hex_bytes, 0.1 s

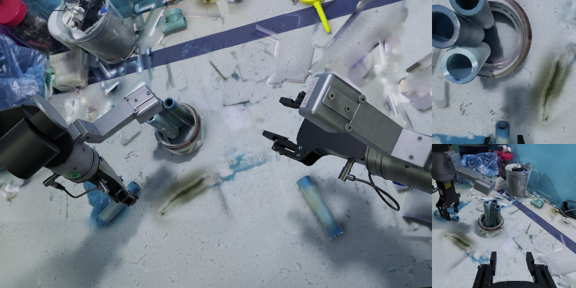R -87 526 187, -81 37 45, 49 1 87, 44. L -403 645 131, -9 99 -10, 66 -1 -75, 41. Camera 685, -32 91 28, 94 33 0

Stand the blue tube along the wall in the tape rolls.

8008008008008008006128027FD822800800800691
